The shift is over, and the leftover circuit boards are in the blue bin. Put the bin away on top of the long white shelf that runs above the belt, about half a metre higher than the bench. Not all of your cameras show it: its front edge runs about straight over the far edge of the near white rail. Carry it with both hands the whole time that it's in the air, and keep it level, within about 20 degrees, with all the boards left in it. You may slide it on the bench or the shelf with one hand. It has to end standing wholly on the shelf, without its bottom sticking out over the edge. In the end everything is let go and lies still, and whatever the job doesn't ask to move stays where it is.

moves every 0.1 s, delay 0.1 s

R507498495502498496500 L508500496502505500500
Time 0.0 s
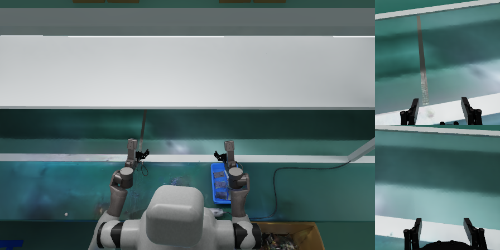C557 R551792391489558580599501513070e565784262 L433788392510555583599503486071e401778265

R514496490504497493500 L517500491504509501500
R523497483506496489500 L525502485506514502500
R527497479507494486500 L532503482507517501500
R518501485503496490500 L519504486504511502500
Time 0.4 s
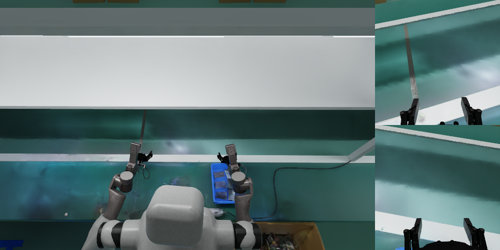C557 R557790387491553584598489517070e571781256 L441787389522548585596504472071e395775261

R517501485503496490494 L519505486504511502494e480482490
R521497483505495488494 L528501484508515501494
R517501485503496491495 L520504486505511501495
R515502485503496491500 L520507486505510501500
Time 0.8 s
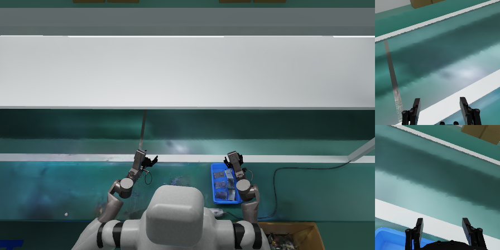C557 R565789380493549587593473523065e581773244 L451787382538540583589509455065e387767257

R519499483505494487500 L527503485509514501500
R515502486502496490500 L520506486505510501500
R514504485501495490495 L519507486505509501495
R516500484504493488495 L527504484510513501495
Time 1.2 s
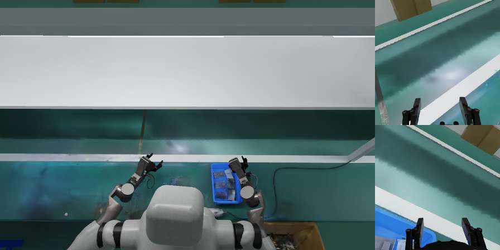C557 R570788375494545589588460527063e585767237 L458787378549532581582515445064e384764255

R514502486502495491500 L521506487506510501500
R514505485502495491500 L520508487506509502500
R516502484504492487500 L528504484511512502500
R514505486501495490500 L521505487507509501500
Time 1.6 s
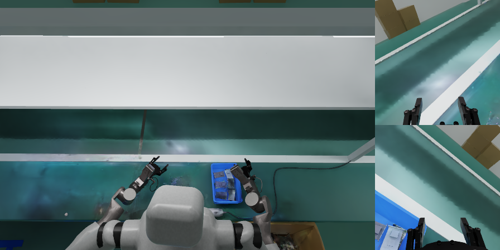C557 R576787369491540591576443532060e589758229 L470788372562521575571526434060e383763255

R513505486501494490494 L521506488507508501494
R513502485504491488494 L528503485512511502494
R513506487502494491500 L522505487508509501500
R513506487501494491500 L521505488508508502500
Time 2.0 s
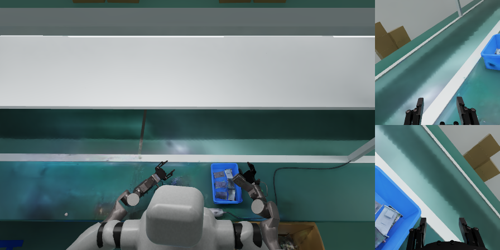C557 R580788364488539591564433537054e591750224 L478790366571514569562535430055e384764256

R513504486503490488500 L528504486512509503500
R511505488502493490500 L522504489509507501500
R511506488502492491494 L522504489509506502493
R510504486503488489494 L527504486514508504493
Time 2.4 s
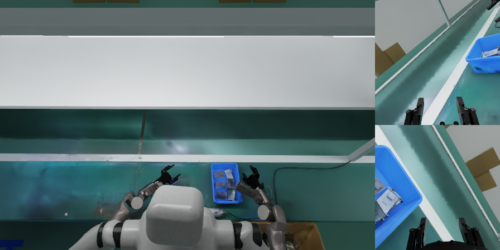C557 R583789360483537591551424540053e593746221 L486791361577507563554546429054e386767258

R512506489501493491495 L521503489509506502500
R509506490502492491500 L520505491509505504500
R507504488504487489500 L526504488514506506500
R511508486503485488494 L531505485515507507494
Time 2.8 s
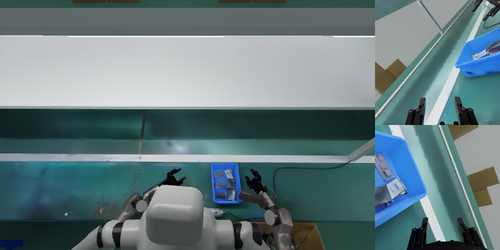C557 R585790355472536589530415544048e595741221 L497793355583501556542564436048e390771260

R510508487503485488494 L530506486515507508494
R508508489504485489493 L529505487515506509493
R507507490504484490500 L527505488515505510500
R506507491504483491500 L525505489514504511500
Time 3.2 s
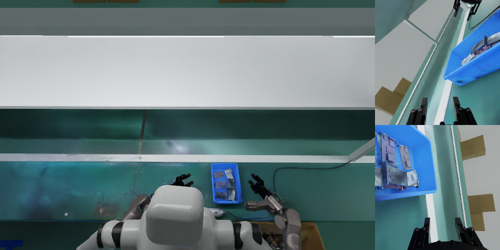C557 R587794349458537583506410543040e599739223 L508795349588501548527582449040e395774263

R505506493505483491500 L524505490514504511500
R504506495506483492500 L523503491514503512500
R502506496506483492500 L521503493513503513500
R501506498506483493500e518497524 L520502493512503514500
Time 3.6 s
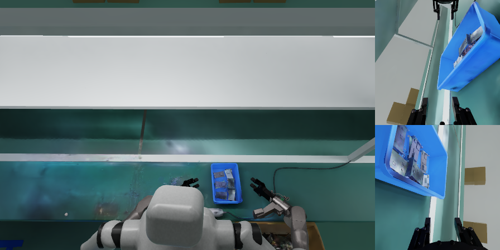C557 R588796346444538574487408537040e603740228 L516798346589507545511593464040e397776265

R500505499506483494500e522489527 L518502495512502514500
R500505498503489496500 L512499496508501508500
R499505499503490497500 L510499497507502508500
R497505499505488496500e518484525 L510502498508502512500
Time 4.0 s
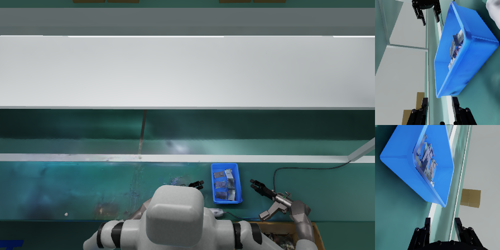C557 R588798344433537564474407526040e609738237 L522800344588515544494597478040e399777267

R499503501504490496500e519479525 L509499499506501509500
R498507497502489496500 L508498499506501508500
R497507497503488497500 L508500499507502511500
R498505500504488497500 L508499500506502511500
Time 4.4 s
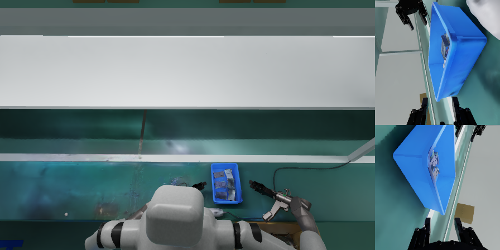C557 R586800344425537555466407515040e615733246 L525801343586525545479597488040e399778269

R497505501506487496500 L508498501507502512500
R496505502507485495500 L508500502508502515500
R497504502505489497500e508488528 L507498501505502510500
R500501503502496499500e504492515 L504495500502501502500
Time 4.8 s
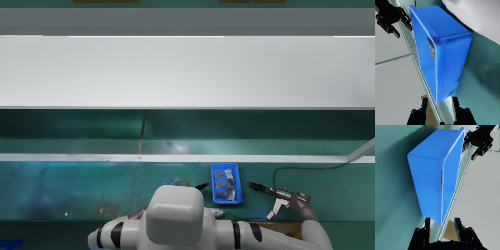C557 R585802344417536543459409499040e620730256 L528802343581537545460591498040e401779273

L501498500
hold
hold
hold
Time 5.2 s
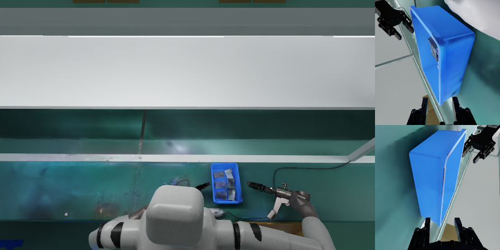C557 R585802344417536543459409499040e620728259 L528801343581536545460592499040e402779275

R491505503 L506504505
R484508506 L511508509
R485504506 L510505508
R488502507501500500493 L509504507500501500492
R488504506500500500493 L509504507500501500492
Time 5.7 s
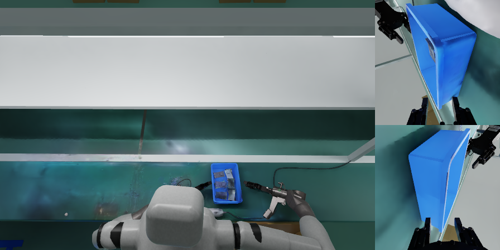C557 R581804346418537543459409500038e620730260 L531804346581537545460591499039e405780276

R487503506500500501495 L509504507500501500495
R489502505 L508503505
R493500504 L506501503
R494501503 L506501503
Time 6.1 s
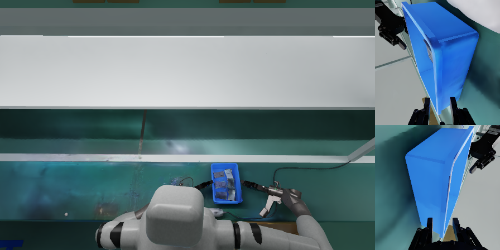C557 R577806348418537543459409500033e620732261 L534806348582537545459591499033e408781279

R493502504 L506502503
R492502504 L506502503
R492501504 L507502503
R494500502 L505501503
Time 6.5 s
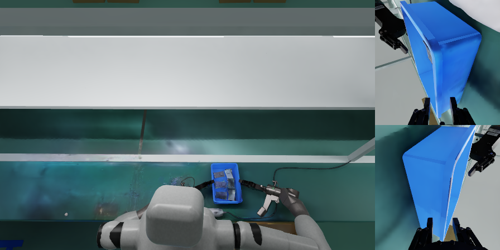C557 R574807349418537543459409500033e619734261 L536807349582537544459591499033e410782280

R497500501501500500468 L503499502501500500468
R499500501500500500468 L501499501501500500468
R499500500500500500479 L501499500500500500480
R499500500500500500491 L500500500500500500490
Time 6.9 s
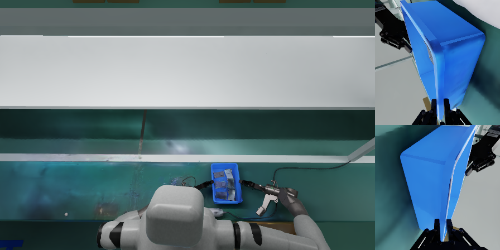C557 R574807350418537543459409500010e619734261 L537807350582536545460591500011e411782280

R499500500500500500491 L500500500500500500490
R499500500500500500491 L500500500500500500490
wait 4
R498495500 L499496500
R497491500 L498491500
R488483502 L488483503
R479478504 L480478505
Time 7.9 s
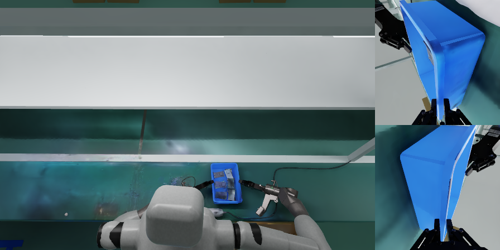C557 R573806350418538543458409500010e619733260 L536805350582537545459591499011e409782280

R471478505 L472478506
R467480506 L468480507
R465482506 L466482507
R477487503 L478487505
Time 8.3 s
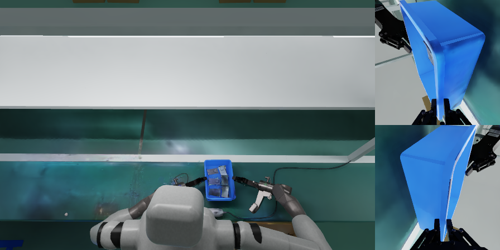C557 R562799352418538543458409501010e619732258 L525798352582537544459591499011e401778280

R477488503 L478488505
R470486505501501501491 L471486506
R464483507 L465483508
R477488504e501498505 L478488506
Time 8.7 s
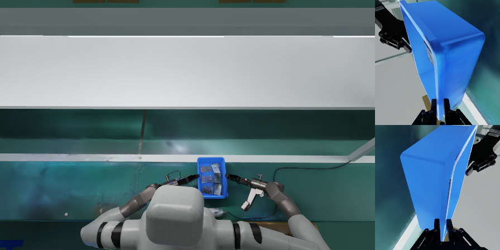C557 R551794354419538544458409501010e619732257 L514794354582537544459591499011e393773279

R477487504 L478487506501501500490
R470485505 L471485506
R464481506 L465481508
R477487504 L478487506
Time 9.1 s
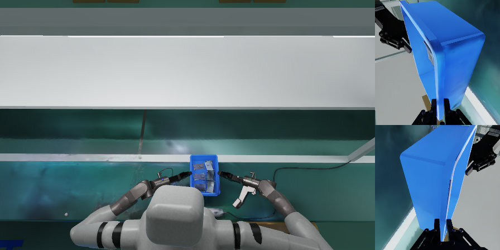C557 R541790356419537544459409501010e620732260 L504789357582537543459591499011e385766278

R478486504 L479486505
R472483505 L473483506
R466477506 L468478508
R478484504 L479484506
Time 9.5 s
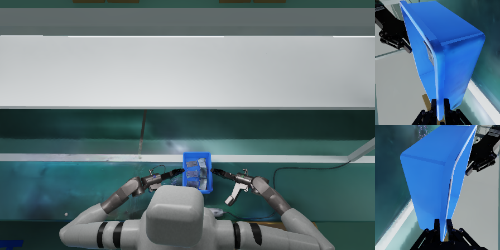C557 R529784359419538544458409501010e620734264 L492783359582538543459591499011e376757277

R473476505501500501491 L475476506
R463466506 L464467508
R461452507 L463453509502501500490
R467447507 L468448508
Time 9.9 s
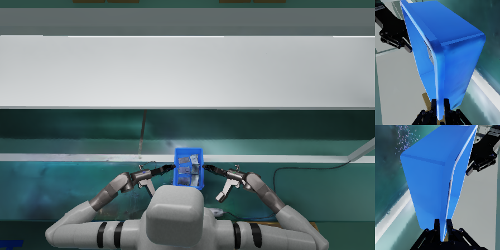C557 R517773361419538545458409503010e619737268 L480772362582538542459591498011e369744276

R478441505 L479442506
R486438503 L488440505
R494437502 L495438503503500500490
R497436501 L499438502503500500490
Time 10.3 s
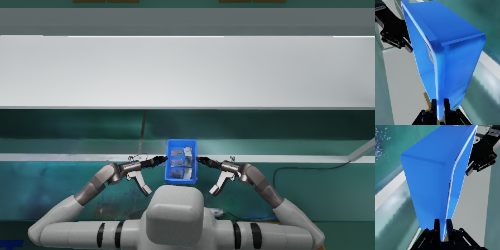C557 R512755362419538544459409503010e618738274 L475753363583537542460591498011e364732276

R499436500 L500437501
R499436500503500500491 L501437501503500501490
R499435500503500500491 L501436501503500501490
R499434501504500500491 L501435502504501499490
